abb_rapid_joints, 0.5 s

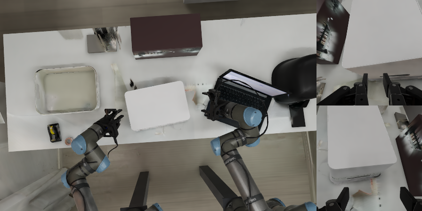R joints -73 -107 -100 -34 114 -67, 658 -125 237, 32 54 -78, 94 -9 32, 88. L joints -61 -103 -109 -49 48 117, 637 308 187, 41 -55 -73, -90 -11 -42, 31. Camera 611 111 1552, 4 -1 -100, -9 -100 0
T_ROB_R: MoveAbsJ [-72.8,-107.0,-99.5,-34.2,114.4,-66.6], vmax, fine, tool0;
T_ROB_R: g_MoveTo 87.6;
T_ROB_L: MoveAbsJ [-60.5,-103.3,-109.3,-48.7,48.2,116.9], vmax, fine, tool0;
T_ROB_L: g_MoveTo 30.6;

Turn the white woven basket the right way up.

T_ROB_R: MoveAbsJ [-72.7,-115.4,-97.4,-27.4,119.8,-79.9], vmax, fine, tool0;
T_ROB_L: g_MoveTo 30.9;
